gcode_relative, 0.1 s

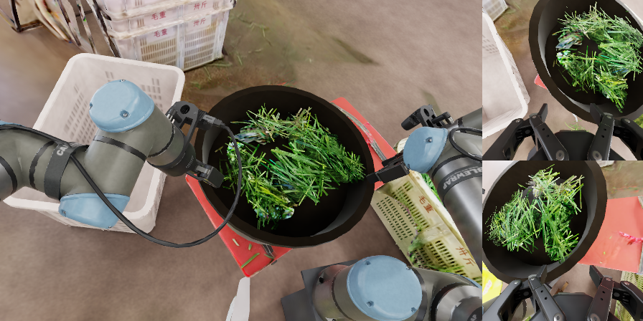R 250 -480 234, 15 38 -91, 46 -85 -27, 88. L 302 -51 241, 7 -39 -92, -64 -72 26, 88. Camera -2 -3 857, 46 -21 -86, -21 -97 12

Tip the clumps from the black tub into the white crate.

T1 G91 G1 X0.7 Y1.8 Z-3.1
T2 G91 G1 X0.2 Y-1.5 Z-3.6
